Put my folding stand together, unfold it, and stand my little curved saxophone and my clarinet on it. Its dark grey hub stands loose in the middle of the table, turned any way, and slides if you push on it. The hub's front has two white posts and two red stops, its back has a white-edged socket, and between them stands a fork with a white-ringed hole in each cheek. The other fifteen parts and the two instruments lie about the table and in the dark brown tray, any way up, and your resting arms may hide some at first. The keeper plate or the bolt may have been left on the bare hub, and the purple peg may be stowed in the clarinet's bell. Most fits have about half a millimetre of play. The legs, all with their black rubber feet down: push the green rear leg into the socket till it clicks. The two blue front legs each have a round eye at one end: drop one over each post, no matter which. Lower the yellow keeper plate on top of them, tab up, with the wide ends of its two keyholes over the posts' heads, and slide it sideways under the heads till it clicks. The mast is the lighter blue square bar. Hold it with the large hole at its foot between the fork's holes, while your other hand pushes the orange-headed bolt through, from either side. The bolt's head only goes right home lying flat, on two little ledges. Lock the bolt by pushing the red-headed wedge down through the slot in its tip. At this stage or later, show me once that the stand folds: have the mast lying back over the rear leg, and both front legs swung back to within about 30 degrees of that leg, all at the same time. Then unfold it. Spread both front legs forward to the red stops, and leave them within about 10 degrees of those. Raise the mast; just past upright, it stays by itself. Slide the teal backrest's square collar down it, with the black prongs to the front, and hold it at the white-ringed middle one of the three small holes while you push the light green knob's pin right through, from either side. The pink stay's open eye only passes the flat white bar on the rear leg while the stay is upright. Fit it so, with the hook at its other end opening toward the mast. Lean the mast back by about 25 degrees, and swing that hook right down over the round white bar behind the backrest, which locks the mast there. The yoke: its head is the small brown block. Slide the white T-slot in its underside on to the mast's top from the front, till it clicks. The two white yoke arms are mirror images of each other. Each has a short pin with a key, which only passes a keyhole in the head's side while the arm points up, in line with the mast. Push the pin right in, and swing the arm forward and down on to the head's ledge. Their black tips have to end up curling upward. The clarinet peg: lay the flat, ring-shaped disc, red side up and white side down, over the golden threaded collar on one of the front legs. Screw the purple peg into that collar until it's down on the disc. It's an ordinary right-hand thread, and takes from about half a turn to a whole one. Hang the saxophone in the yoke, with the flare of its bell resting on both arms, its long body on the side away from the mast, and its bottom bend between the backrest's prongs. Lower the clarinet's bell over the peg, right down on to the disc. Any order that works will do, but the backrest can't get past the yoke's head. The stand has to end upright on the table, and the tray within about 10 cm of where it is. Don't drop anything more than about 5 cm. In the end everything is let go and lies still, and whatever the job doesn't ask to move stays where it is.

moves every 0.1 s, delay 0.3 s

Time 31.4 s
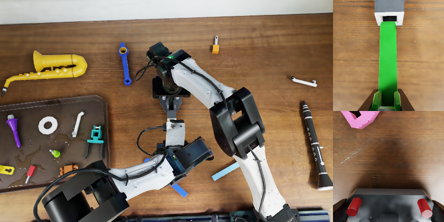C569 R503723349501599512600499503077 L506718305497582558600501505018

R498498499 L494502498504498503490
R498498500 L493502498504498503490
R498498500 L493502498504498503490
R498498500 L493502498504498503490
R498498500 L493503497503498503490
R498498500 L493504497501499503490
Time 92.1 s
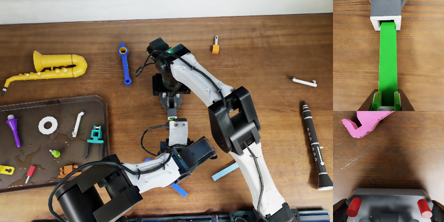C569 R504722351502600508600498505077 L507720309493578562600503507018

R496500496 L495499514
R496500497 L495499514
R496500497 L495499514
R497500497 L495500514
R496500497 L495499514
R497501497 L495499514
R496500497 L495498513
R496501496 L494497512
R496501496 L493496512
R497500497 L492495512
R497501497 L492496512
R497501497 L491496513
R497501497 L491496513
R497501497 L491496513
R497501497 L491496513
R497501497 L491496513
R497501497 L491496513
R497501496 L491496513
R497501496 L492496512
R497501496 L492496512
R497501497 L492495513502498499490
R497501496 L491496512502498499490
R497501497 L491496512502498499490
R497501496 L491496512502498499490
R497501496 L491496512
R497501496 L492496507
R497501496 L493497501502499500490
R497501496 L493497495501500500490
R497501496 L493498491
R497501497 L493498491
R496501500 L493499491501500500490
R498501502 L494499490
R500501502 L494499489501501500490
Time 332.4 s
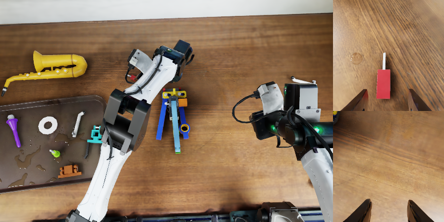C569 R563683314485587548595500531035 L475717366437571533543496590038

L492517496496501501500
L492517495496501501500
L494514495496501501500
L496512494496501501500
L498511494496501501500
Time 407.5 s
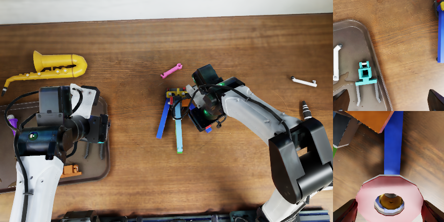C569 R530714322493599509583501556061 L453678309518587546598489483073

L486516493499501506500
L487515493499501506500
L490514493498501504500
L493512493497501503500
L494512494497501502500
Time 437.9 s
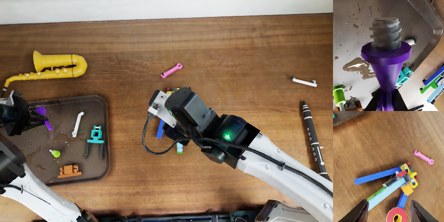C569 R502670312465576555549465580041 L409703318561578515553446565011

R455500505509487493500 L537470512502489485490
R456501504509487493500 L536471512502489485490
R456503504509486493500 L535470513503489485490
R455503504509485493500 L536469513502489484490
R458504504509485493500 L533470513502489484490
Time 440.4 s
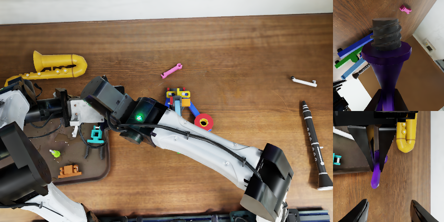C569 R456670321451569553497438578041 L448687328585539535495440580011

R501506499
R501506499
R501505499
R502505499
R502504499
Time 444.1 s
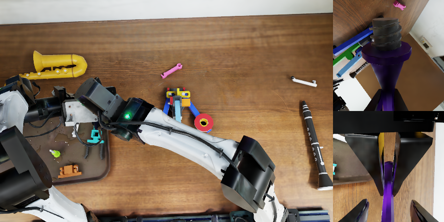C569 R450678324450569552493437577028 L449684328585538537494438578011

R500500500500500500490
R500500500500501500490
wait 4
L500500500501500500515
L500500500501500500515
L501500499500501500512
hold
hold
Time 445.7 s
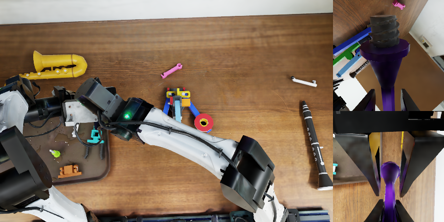C569 R450679324450570552493437578011 L449684328585537537494437578024

L491498497
L485495495
L481495495
L482499498504499503500
L484500498504500503500
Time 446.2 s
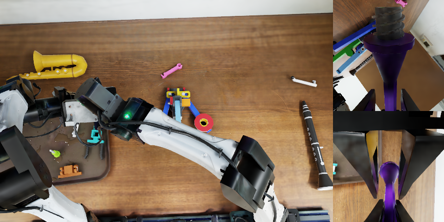C569 R450679324451570552494437578011 L449683327586537535493440580024

L486501497502500502500
L485501497502500503500
L485501497502500503500
L486501496501500503500
L486502496501500503500
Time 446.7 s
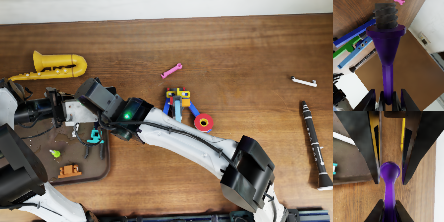C569 R450679324451570552494437578011 L444680325587535536493438578024

L486502496
L489503498
L492504499
L494505498
L494505498
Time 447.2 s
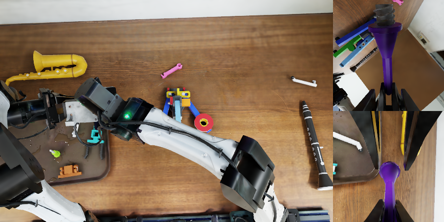C569 R450679324451570552494437578011 L441679324586535536493437578024

L494505498
L494505498
L495504499
L497502499
hold
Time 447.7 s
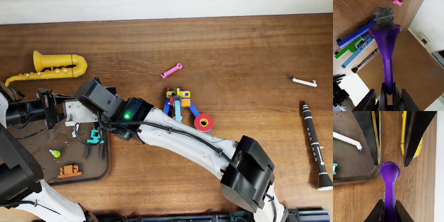C569 R450679324451570552494437578011 L440679324586536536494436577024

hold
hold
hold
R515487501
R530474501499500499490
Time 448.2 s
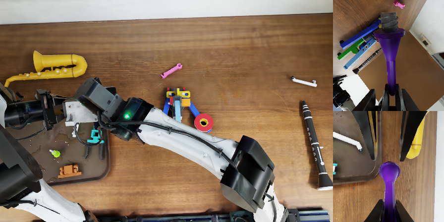C569 R450679324451570552494437578011 L439680324586537536494437578024

R545461501497500497490
R554450501496500497490
R550452501495499498490
R541458500496498500490
R535465499495497500490
R536471497494497498490
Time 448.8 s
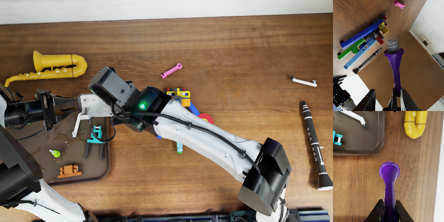C569 R465672325460577549491443582011 L439680324586537536494437578024

R537472497494497498490
R537472497495497499490
R538474498496497500490
R540476497495497499490
R540479496494496498490
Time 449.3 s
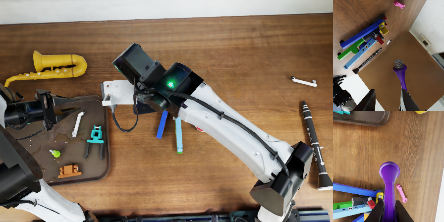C569 R483663325468585541489454588011 L439680324586537536494437578024

R540483496494496498490
R540486496494496498490
R540488495494496498490
R539492495494496497490
R539497494493496497490
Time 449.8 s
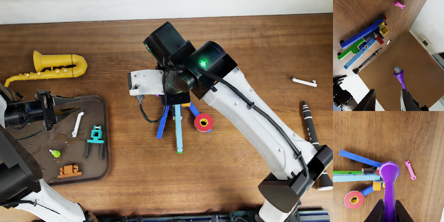C569 R501658325476592532487465593011 L439680324586537536494437578024

R539501494493496496490
R537508494492497496490
R535516493491497495490
R534524491489497493490
R528533490487497493490
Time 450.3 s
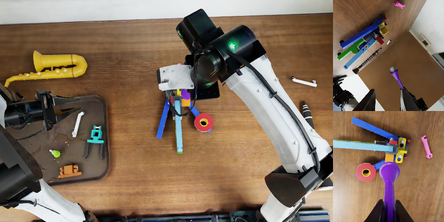C569 R518659326485596521486476596011 L439680324586537536494437578024

R522540490487497492490
R518544491487497492490
R511547492490497494490
R505546496493498496490
R502544494493498496490
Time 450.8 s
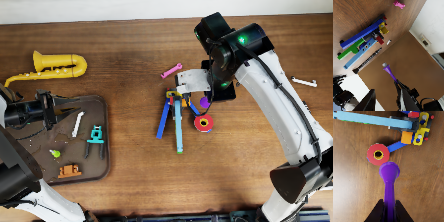C569 R529668324494599509485491598011 L439680324586537536494437578024

R502536493494498497490
R501532493495498497490
R501529493495498498490
R501527493495499498490
R501524493495499498490
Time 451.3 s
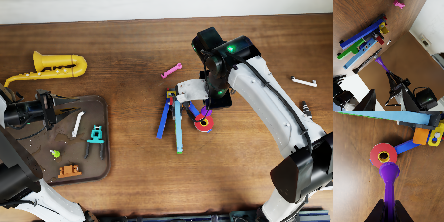C569 R530681324497600504484495599011 L439680324586537536494437578024

R501521493495499498490
R501521493496499498490
R501522493496499498490
R502522492495499498490
R502521492495499498490
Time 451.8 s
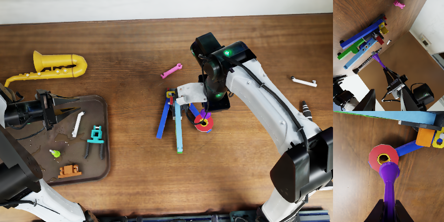C569 R530685324498600504484496599011 L439680324586537536494437578024

R501519492495499499490
R501517492495499499490
R501515492496499499490
R502515492496499498490
R502515492496499498490
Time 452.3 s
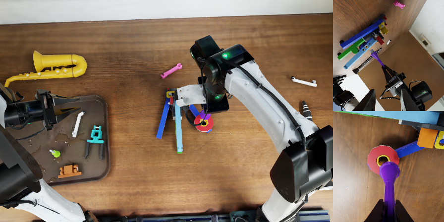C569 R530688324498600504484496599011 L439680324586537536494437578024

R501513492496499499490
R500510494497499499490
R500506496
R499504498
R499502499
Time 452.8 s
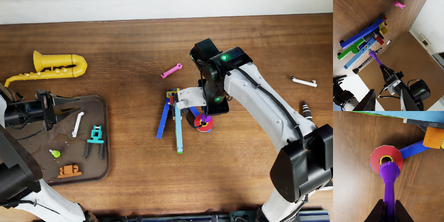C569 R531691323499600502484498599011 L439680324586537536494437578024

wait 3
R500502500499499500490
R499504500
R499506501498499499490
R499506501
R499505501498499499490
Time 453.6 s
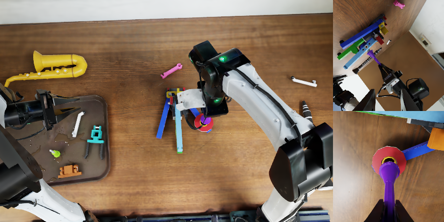C569 R531692322500600500484500599011 L439680324586537536494437578024

R498504502
R498506502498499499490
R498507502
R498507502
R498507502
R498507502
R498507502
R498507502
R498507502
R499507502
R499507502
R499507502
R498507502
R499507502
R499507502
R499507502
R498507502
R497507503
R497507503
R497507502
R497507502
R497507502
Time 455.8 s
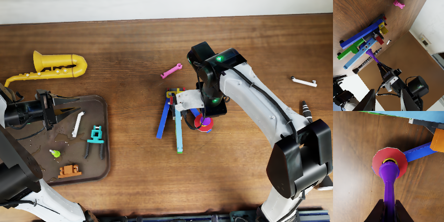C569 R531694322501600499483501599011 L439680324586537536494437578024

R497507502
R497507502
R498507502
R497507502
R497507502
R498507502
R498507502
R497507502
R497507502
R496507503
R496507503
R496507503
R496507503
R496507503
R496507503
R496507503
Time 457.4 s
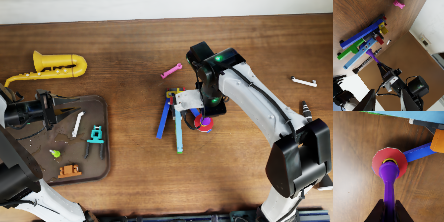C569 R530694323502600499483502598011 L439680324586537536494437578024

R496507503
R496507503
R496507503
R496507503
R496507503
R496507502
R496507502
R496507503
R498500501
R500494500500500500490
R500491500
R499489501
R499489502
R499489503
R499490504
R498491504
R498491504
R498491504
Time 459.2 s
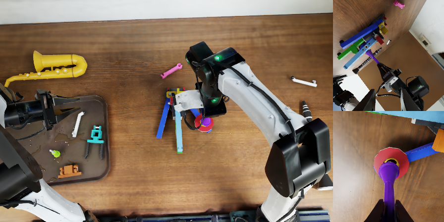C569 R531693322502600498482503598011 L439680324586537536494437578024

R499492504
R499495502
R500497501
hold
hold
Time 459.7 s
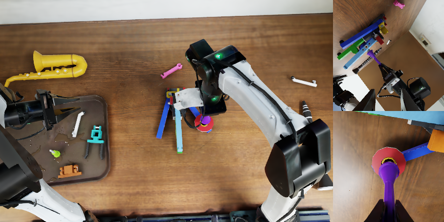C569 R530692323502600499482501598011 L439680324586537536494437578024

R500501500
R500503500499500500490
R500504500
R499506500
R499507501498500499490
R499509501
R499509501497500499490
R499508501
R499507501
R499507501498500499490
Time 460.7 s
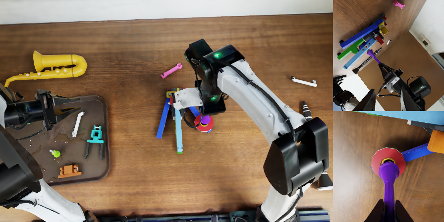C569 R530693323502600498482503598011 L439680324586537536494437578024

R499506501
R499506501
R499504500
R500503500
R500503500
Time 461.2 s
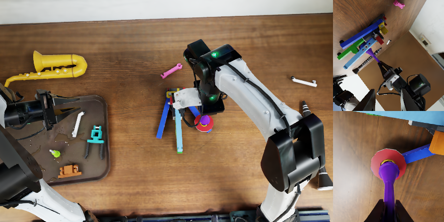C569 R530694324503600496482505598011 L439680324586537536494437578024

R499503500
R499503500
R500502500
hold
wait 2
R500502500501501501490
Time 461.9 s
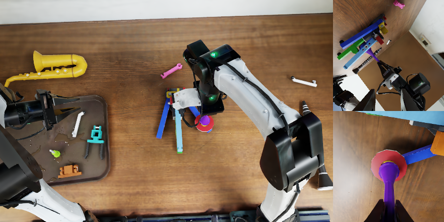C569 R530695324504600495482505598011 L439680324586537536494437578024

R500504499503501501490
R501506497503502502490
R502505495504503502490
R502506494504503502490
R502508495504503502490
R502508496503502501490
R502508497
R501508498
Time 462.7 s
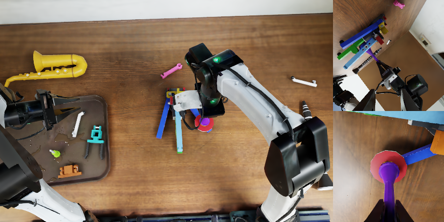C569 R530696323502600499484501599011 L439680324586537536494437578024

R501508498
R501508498
R501508498
R501508498
R501508498
R501508497
R501508498
R501508497
R501508498
R501508497
R501507499
R500506500
R500506500
R500506500
R500506500
R500506500
R500506500
R500506499
R500506499
R500506499
R500506499
R500506499
R501506499
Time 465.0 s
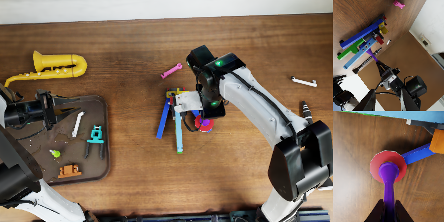C569 R530696322501600502485498599011 L439680324586537536494437578024

R501506499
R500506499
R501506499499521500509
R501506499499541501500
R500506499500557502500
R501506499499565502500
R501506498499569502500
R502506497499571502500
R502506496498572502500
R503505495498572502500
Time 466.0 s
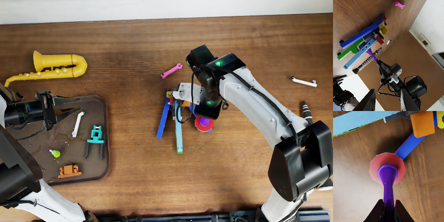C569 R530696323501600503536497593012 L439680324586537536494437578024

R503505494498572502500
R503505494498573502500
R503505493498573503500
R502504493498573504500
R501504492498572504500
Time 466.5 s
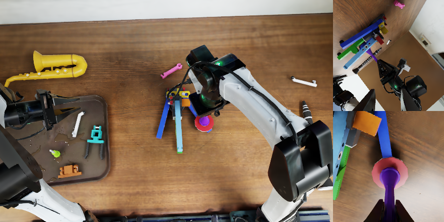C569 R530696324502600504594496533011 L439680324586537536494437578024

R499504492498572505500
R498504492498572505500
R497503492498573506500
R495503492498573506500
R494503493498572507500
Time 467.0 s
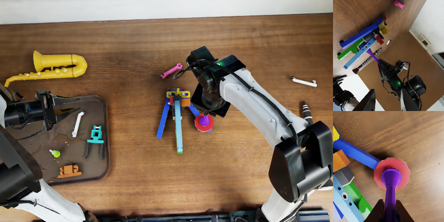C569 R531697324505600504586498449012 L439680324586537536494437578024

R493502493498552506500
R492502495499532505500
R492502495499516504500
R492502496498508504500
R493502496498504504500
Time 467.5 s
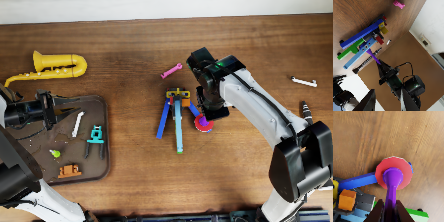C569 R532697323506600502524500403012 L439680324586537536494437578024

R493502496498502504500
R494502497499501503509
R496501498
R498501499
hold
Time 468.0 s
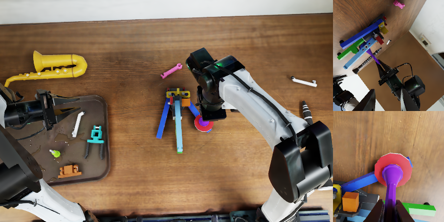C569 R531697322504600501513500401012 L439680324586537536494437578024

hold
hold
R501500500500498500514
R501500500500499500508
R504499498
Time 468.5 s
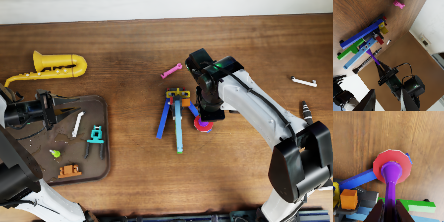C569 R530697322503600500512500401012 L439680324586537536494437578024

R506499498
R506499499
R505499500
R505499500
R504499500
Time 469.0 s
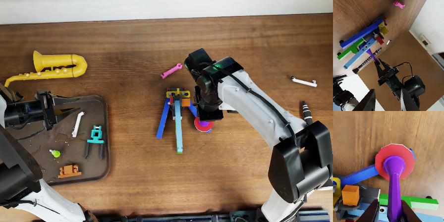C569 R528698322500600501513501401020 L439680324586537536494437578024

R503499501
R502499501
hold
R501499501501479499500
R500499501501459498500
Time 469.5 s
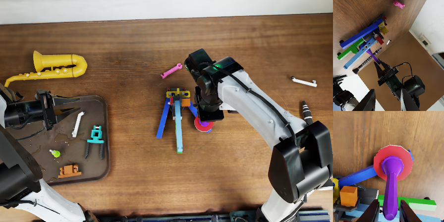C569 R529698322501600500514500401020 L439680324586537536494437578024

R500499500500442498500
R500499500500434498500
R500499500500430498500
R500499500500428498500
R500499500500427498500
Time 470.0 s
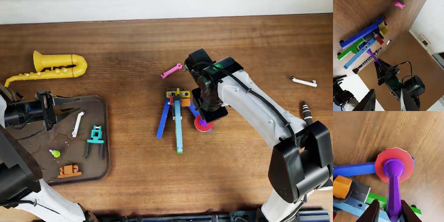C569 R529698322502600501548500412020 L439680324586537536494437578024

R501499501500427498500
R500499502500426499500
R500499502500426499500
R500499503500427499500
R500499503500427499500
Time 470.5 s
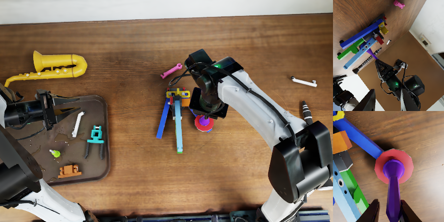C569 R529698321503600501598497481020 L439680324586537536494437578024

R500499503500427499500
R500499504500427499500
R499499504500427500500
R499499504499427500500
R499499504499427500500
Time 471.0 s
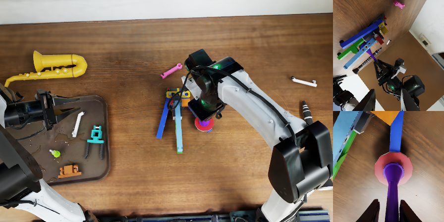C569 R530698321502600502575497566020 L439680324586537536494437578024

R498499505499427500500
R498497506500427500500
R497497506500427500500
R497496506500427501500
R496496506500427501500
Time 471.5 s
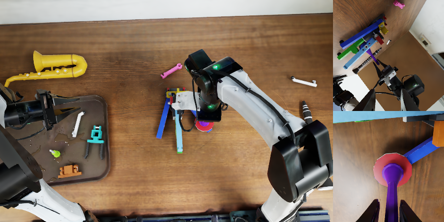C569 R530698321502600501496499600020 L439680324586537536494437578024

R496496506500447501500
R495496506501468502500
R495496506501484502500
R495496506501492503500
R495496506501496503500
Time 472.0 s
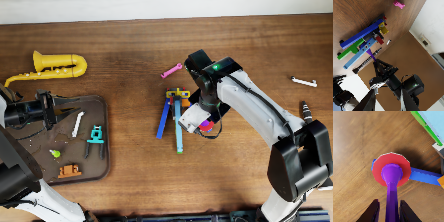C569 R530698321502600500425502566020 L439680324586537536494437578024

R495496506501498503500
R496497505
R497499503
R498500501
hold
